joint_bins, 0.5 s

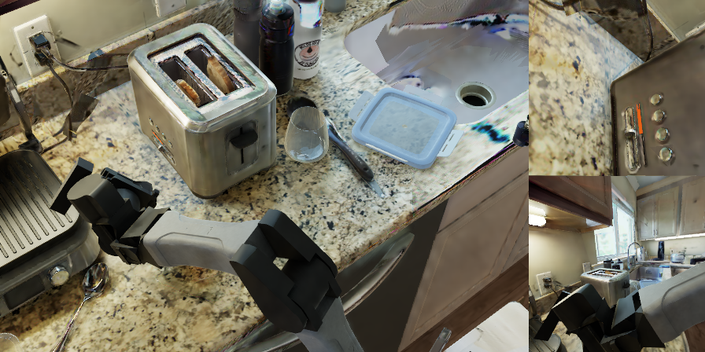R joints 22 120 91 -1 47 -29, 539 65 85, 81 -47 -35, -6 -66 75, 0. Camera -186 355 1025, 51 -38 -77, -60 -80 0

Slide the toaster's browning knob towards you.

126 129 125 137 128 122 0
